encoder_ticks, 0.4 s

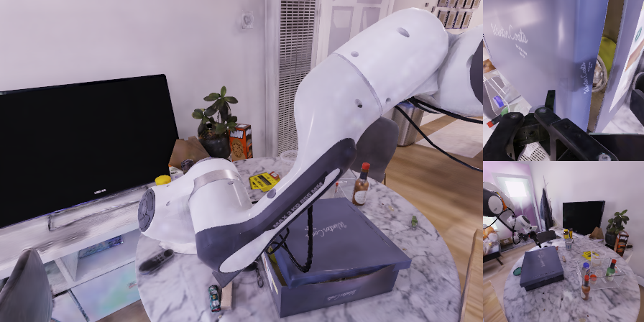R joints 26 52 17 -76 -45 86 80, 553 242 146, -6 -75 -66, 40 59 -70, 76. Camera 249 586 600, 65 -61 -45, -70 -71 -5
2345,2644,2238,1187,1530,3027,2961,76

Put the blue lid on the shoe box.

2331,2622,2249,1149,1539,3053,2970,76
